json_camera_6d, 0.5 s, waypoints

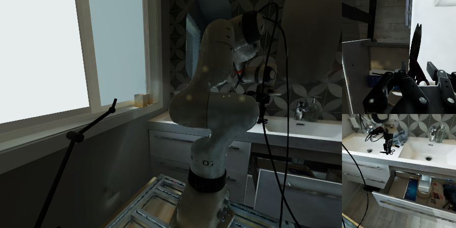R 537 47 916, -14 98 12, 35 -6 93, 45. Camera 324, -1 -97 -23
{"arm": {"position": [0.537, 0.047, 0.916], "rotation": [-0.926, -0.173, 0.336, 0.351, -0.059, 0.935], "gripper": 0.045}}

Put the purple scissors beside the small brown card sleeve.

{"arm": {"position": [0.537, 0.064, 0.982], "rotation": [-0.921, -0.197, 0.336, 0.355, -0.066, 0.933], "gripper": 0.006}}
